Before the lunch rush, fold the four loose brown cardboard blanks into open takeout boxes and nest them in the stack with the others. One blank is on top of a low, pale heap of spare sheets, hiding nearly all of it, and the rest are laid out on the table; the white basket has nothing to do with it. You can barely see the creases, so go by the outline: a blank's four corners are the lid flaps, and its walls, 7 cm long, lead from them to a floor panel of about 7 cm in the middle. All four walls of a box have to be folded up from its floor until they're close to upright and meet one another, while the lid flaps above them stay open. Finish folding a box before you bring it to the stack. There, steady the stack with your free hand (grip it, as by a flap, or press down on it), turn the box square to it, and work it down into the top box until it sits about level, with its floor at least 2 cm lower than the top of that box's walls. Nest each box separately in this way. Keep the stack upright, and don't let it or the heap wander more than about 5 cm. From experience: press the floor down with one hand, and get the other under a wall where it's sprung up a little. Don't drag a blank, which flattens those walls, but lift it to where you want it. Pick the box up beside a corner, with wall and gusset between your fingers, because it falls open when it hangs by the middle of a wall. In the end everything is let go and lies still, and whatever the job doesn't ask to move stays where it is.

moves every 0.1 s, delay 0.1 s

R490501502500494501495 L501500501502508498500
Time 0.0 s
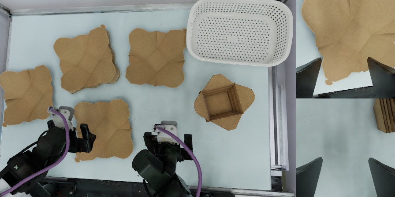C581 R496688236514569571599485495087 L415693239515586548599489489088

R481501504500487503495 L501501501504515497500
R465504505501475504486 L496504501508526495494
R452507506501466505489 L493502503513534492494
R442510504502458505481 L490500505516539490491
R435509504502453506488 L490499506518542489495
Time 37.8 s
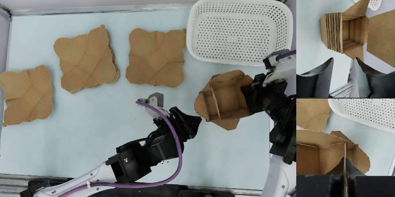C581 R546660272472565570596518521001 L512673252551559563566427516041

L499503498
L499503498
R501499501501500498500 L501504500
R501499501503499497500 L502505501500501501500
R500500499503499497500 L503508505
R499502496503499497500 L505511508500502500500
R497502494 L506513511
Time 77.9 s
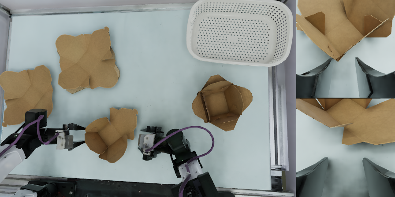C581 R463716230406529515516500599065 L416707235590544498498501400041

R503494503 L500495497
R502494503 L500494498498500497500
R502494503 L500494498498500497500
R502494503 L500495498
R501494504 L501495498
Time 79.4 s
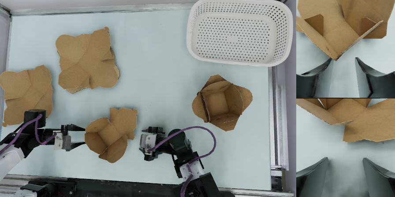C581 R464716229405529515516502599065 L416706234591542497497499400041

R490492503504500503500 L506501503500507501500
R486491504505500505500 L509504505499510501500
R481494504504499505500 L510506504497510501500
R476497503504498505500 L510506502497510501500
R473499502502498501500 L507505497497507501500
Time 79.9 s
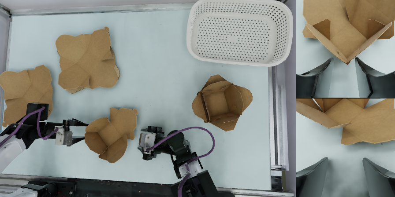C581 R462716230405527518519502598065 L418705239590542491489503401041

R472501502500498497500 L504505495497504501500
R472497502499498495500 L503505492497503500500
R474493503499499493500 L502505493497502500500
R475488502500499495500 L503505493497502500500
R474483503502498497500 L503505494497501501500
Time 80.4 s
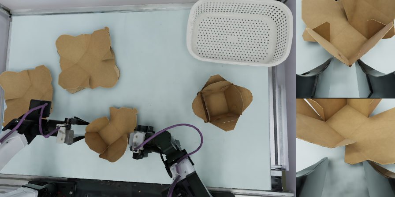C581 R454716230407532516518503598065 L419705240590543489486503401041

R472478506504498501500 L502505495497501500500
R469473509506497505500 L502503496
R468470509507497508490 L501503497
R466468510509497511490 L501501499
R467468509509497511477 L503500499499500498500
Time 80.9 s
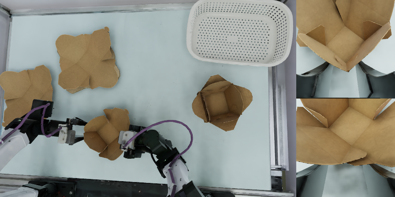C581 R448714230409537516520506598056 L420706239590543487485501401041

R468470509510496511483 L505500499499500496500
R471472509510496511488 L506501498499500495500
R474474509510496510500 L506501497499500495500
R477474508510496510500 L505501497499500496500
R478473509511495510500 L503502497
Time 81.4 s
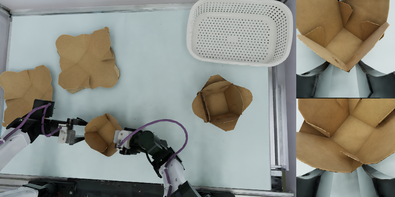C581 R445713230408537516520508598040 L421706238591540486485501401041

R479473509511495510500 L502502497
R479473508511495510500 L501502497
R480474507511495510500 L501502497
R482476506510495509500 L501502498
R487481504508496507500
